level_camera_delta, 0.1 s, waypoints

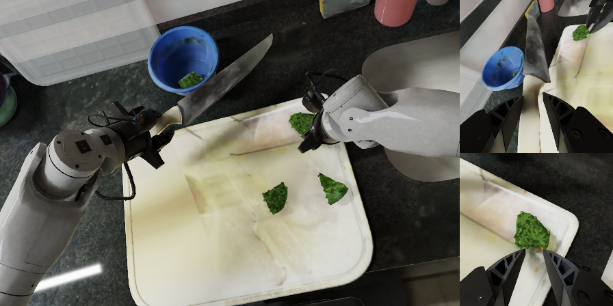R 56 846 339, -22 94 27, 78 0 63, 31. L -263 736 341, 34 74 58, 57 33 -76, 39. Camera 870, -16 93 34, 99 17 0

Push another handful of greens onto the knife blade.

R500501499500500500501 L550530480499502499461
